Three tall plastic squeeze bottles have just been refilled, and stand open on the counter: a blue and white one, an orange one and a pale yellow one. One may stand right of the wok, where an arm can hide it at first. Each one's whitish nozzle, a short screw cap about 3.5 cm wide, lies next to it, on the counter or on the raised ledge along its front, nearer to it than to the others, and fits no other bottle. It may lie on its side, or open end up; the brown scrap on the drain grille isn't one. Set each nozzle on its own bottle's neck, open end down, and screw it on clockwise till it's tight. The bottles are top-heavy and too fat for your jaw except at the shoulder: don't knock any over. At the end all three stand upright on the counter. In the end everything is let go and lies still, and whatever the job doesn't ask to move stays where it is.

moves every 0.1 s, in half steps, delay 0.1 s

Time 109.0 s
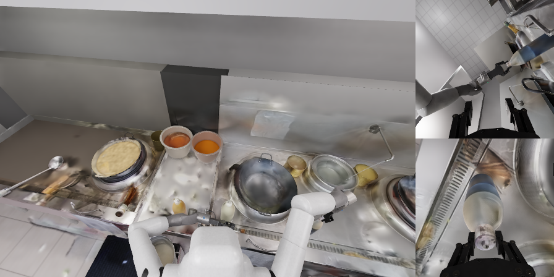C545 R670764342502600501473499596031e599670320 L539762330595491471523583550051e412732315

R500500500500500500490
R500500500500500500490
R498502502502512502490
hold
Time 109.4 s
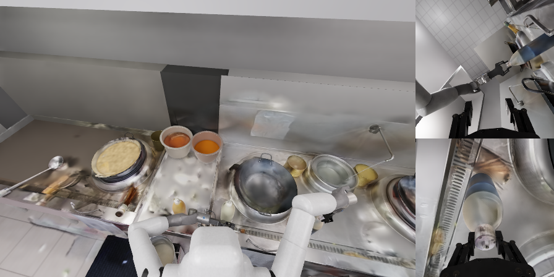C545 R670764342502600501483499599031e600670320 L539762330595491471523583550051e412732315

hold
hold
R499502496498512502490
R497508495497524505490
R498514492496526503490
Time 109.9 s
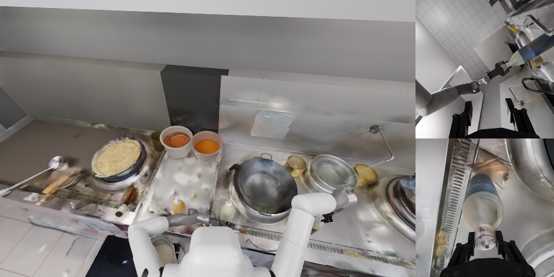C545 R670764342501600501489499599031e600670320 L539762330595491471523583550051e412732315

R499518496498526500490e520476478
R497516495502526500490e519470474
R489510496507526505490
R486506493503528505490
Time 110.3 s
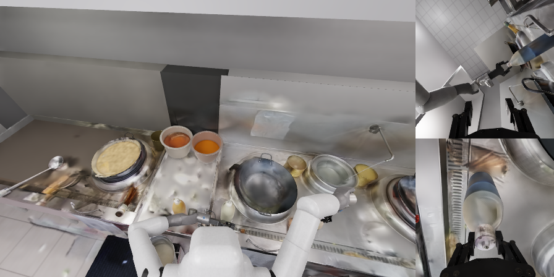C545 R671764343503600501507499600031e602667317 L539762330595491471523583550051e412732315

R490506492498528502490
R491510494496526501490
R493512495496526501490
R495512495499526504490
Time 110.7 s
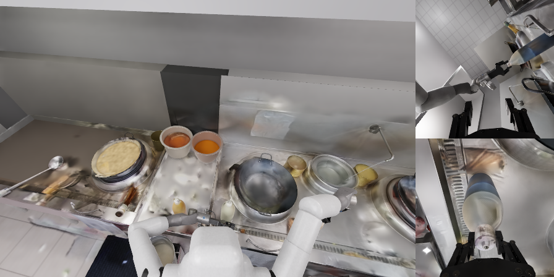C545 R671764342504600500527499596031e603664315 L539762330595491471523583550051e412732315

R495512497503526505490
R495512497503516505490
R493508495501504504490
R495506495
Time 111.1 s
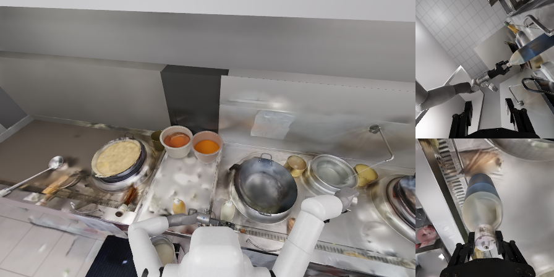C545 R671764342503600501540498592031e604664314 L539762330595491471523583550051e412732315

R495506495
R500500500500500500490
hold
R500500498
R500498498
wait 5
R498498498498500502490
R497502495499502506490
R497506496501504504490
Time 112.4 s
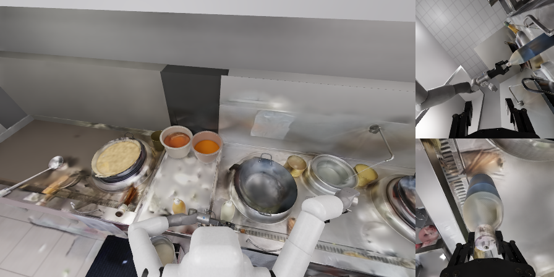C545 R671764342501600500540500592031e604664314 L539762330595491471523583550051e412732315

R497508495502504500490
R497514495502508500490
R494518493496510501490
R493520493491510504490e499526515
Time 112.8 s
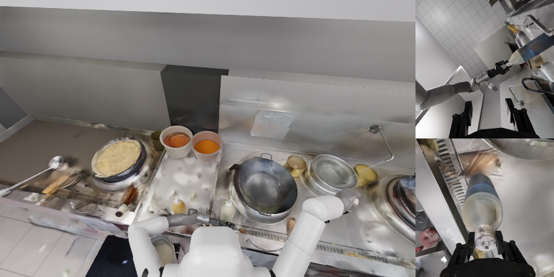C545 R671764342502600501543498590031e604664314 L539762330595491471523583550051e412732315

R488520490489508506490e499530516
R489518486495506505490
R490516482501506504490
R488514482505508503490
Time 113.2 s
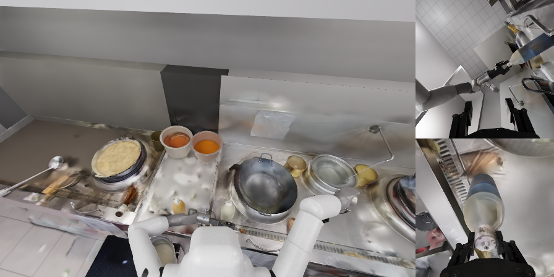C545 R671765342501600499547501588031e604666315 L539762330595491471523583550051e412732315

R488512482501508504490
R488512482493508506490
R489514486491510506490
R494520489496510503490
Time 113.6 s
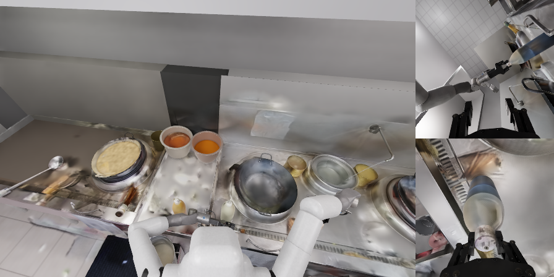C545 R670765341501600500552500586031e603665315 L539762330595491471523583550051e412732315

R494522489504508501490
R491520488503506504490
R487516486499504504490e498510509
R487514486499504504490e498512509
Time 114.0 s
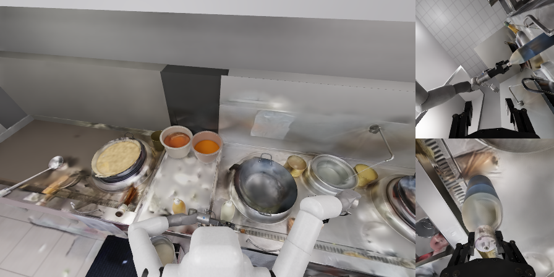C545 R671765342502600502555497584031e603665315 L539762330595491471523583550051e412732315

R489514486
R500500500500500500490
hold
R498500498
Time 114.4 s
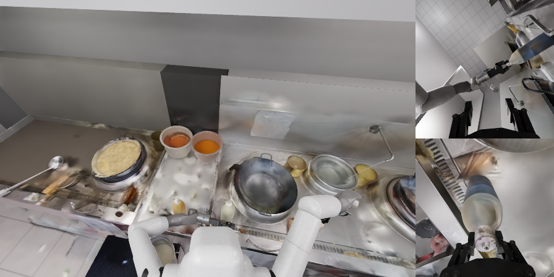C545 R671765341502600502555497583031e602665316 L539762330595491471523583550051e412732315

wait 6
R500500500500500500528
R500500500500500500528
R500500500500500500523
R500500500500500500506
hold
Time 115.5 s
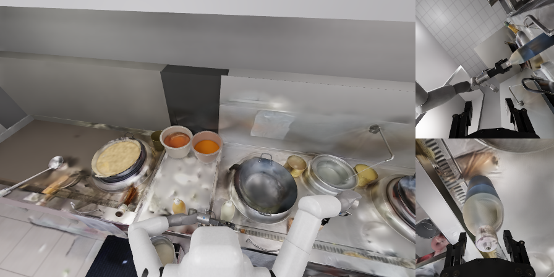C545 R670765341502600502555497583057e602664316 L539762330595491471523583550051e412732315

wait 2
R500480500
R500460500
R500440502
R500434502
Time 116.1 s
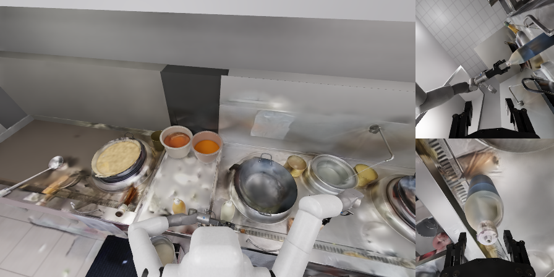C545 R670760341501600502555498583058e602662315 L539762330595491471523583550051e412732315

R502424502
R502418502
R503448504
R503482504
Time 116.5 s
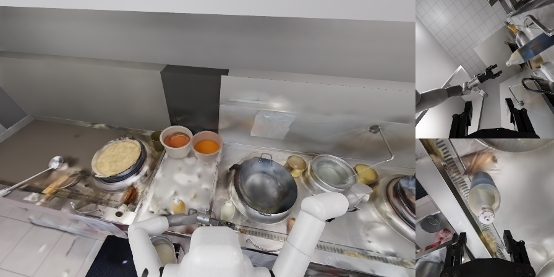C545 R670746340501600502555498583058e600656312 L539762330595491471523583550051e412732315

hold
hold
hold
hold
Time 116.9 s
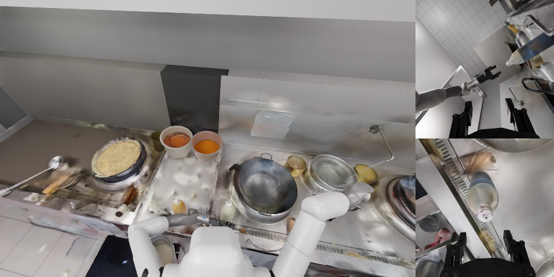C545 R670745341502600502555497583058e599655311 L539762330595491471523583550051e412732315

hold
hold
hold
hold
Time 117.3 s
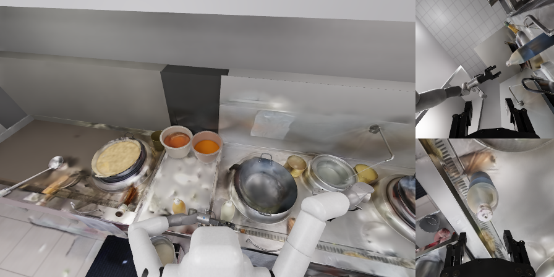C545 R670745341502600502555497583058e599655311 L539762330595491471523583550051e412732315

hold
hold
hold
hold
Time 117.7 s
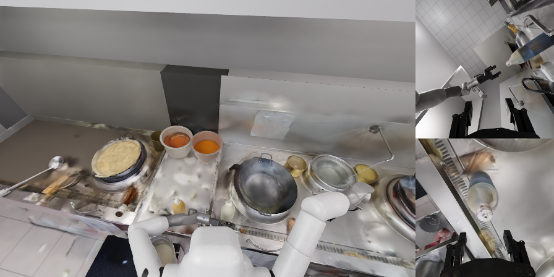C545 R670745341502600502555497583058e599655311 L539762330595491471523583550051e412732315

done
